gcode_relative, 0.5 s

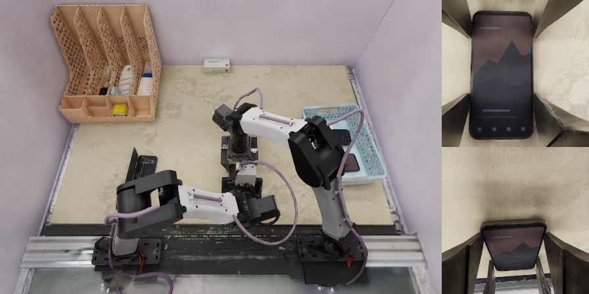R 271 -42 15, -2 -6 -100, -4 -100 6, 70. L 187 -39 19, 80 -2 -59, -3 -100 0, 70. Camera -111 33 859, 48 -1 -88, -2 -100 1

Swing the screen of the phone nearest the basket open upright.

T1 G91 G1 X-1.3 Y-2.1 Z5.7 A-8.3 B-3.1 C0.8 S64.3
T2 G91 G1 X0.0 Y0.0 Z0.0 A0.0 B0.0 C0.0 S28.5
